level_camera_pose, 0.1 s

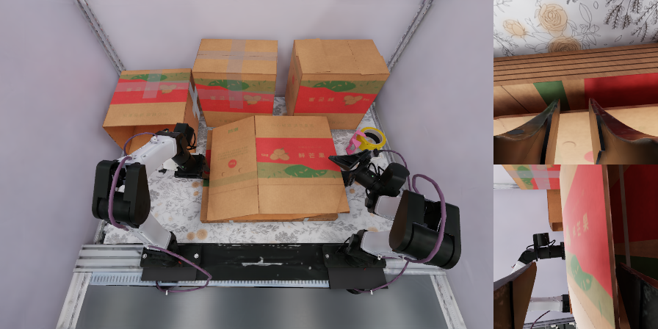R 281 713 396, -63 14 76, 13 99 -7, 86. L -177 790 403, 13 99 3, 7 -4 100, 29. Camera 855, -2 87 49, 100 2 0
R570678349437514576513599493086 L456697351513599503507496600029

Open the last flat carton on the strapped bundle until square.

R570678349437514576514599493087 L456700350523597499498501600030
